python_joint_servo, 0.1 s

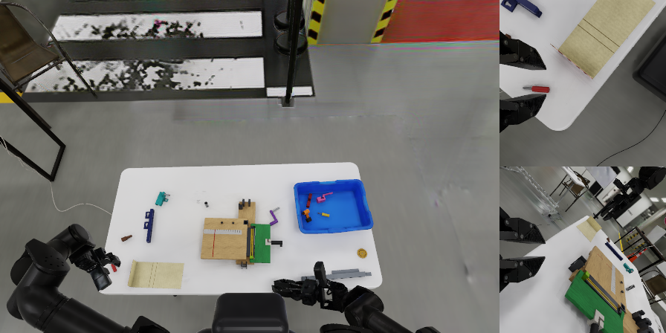R joints 11 -65 39 -110 -58 1 33, 229 -103 69, 19 91 -37, 71 -39 -58, 20. L joints 43 122 -13 -82 -21 -33 -8, 295 556 86, 1 -2 -100, -62 79 -2, 38. Camera 55 -30 1339, 49 2 -87, 1 -100 -2
right.servo_j([0.186, -1.140, 0.681, -1.911, -1.017, 0.010, 0.580])
right.gripper.move(0.020)
left.servo_j([0.756, 2.136, -0.233, -1.428, -0.366, -0.574, -0.141])
left.gripper.move(0.038)

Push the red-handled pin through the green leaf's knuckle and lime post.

right.gripper.move(0.021)
left.servo_j([0.847, 2.143, -0.191, -1.346, -0.470, -0.595, -0.054])
left.gripper.move(0.039)
